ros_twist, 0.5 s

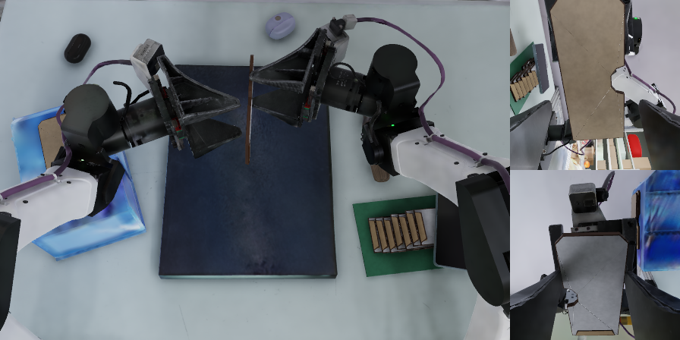R 405 4 226, 30 95 -1, -5 1 -100, 62. L 355 45 229, 40 -92 1, -4 0 100, 85. Camera -4 2 880, 39 1 -92, 2 -100 0

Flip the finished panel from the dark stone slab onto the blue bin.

right_twist: {linear: {x: 0.000, y: -0.001, z: -0.002}, angular: {x: 0.00, y: 0.01, z: 0.01}}
right_gripper: {position: 0.050}
left_twist: {linear: {x: -0.001, y: 0.000, z: -0.001}, angular: {x: 0.00, y: 0.00, z: 0.00}}
left_gripper: {position: 0.085}
